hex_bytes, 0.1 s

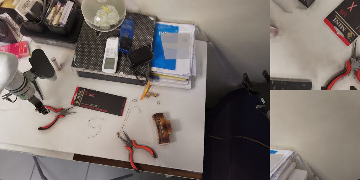R 396 764 354, -14 29 95, 99 1 15, 62. L -316 838 279, 0 100 3, 54 3 -84, 46. Camera 889, 0 93 37, 100 0 0

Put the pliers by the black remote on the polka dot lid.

8008008008008008000008128658227F17D58DF42D
